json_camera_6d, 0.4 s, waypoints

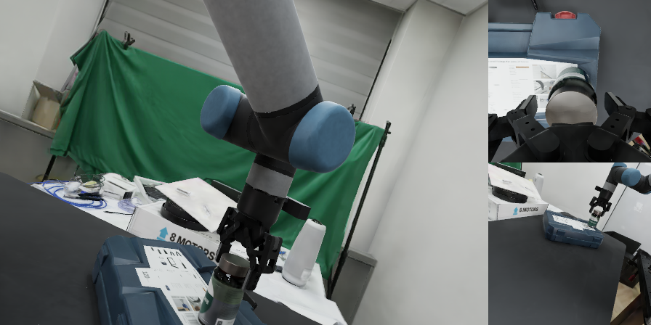R -19 194 501, -36 93 3, 55 24 -80, 85. Camera 385, 36 -93 -3
{"arm": {"position": [-0.019, 0.194, 0.501], "rotation": [0.751, 0.276, 0.600, 0.551, 0.239, -0.800], "gripper": 0.085}}

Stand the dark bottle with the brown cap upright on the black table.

{"arm": {"position": [-0.026, 0.209, 0.501], "rotation": [0.750, 0.278, 0.600, 0.549, 0.243, -0.800], "gripper": 0.085}}
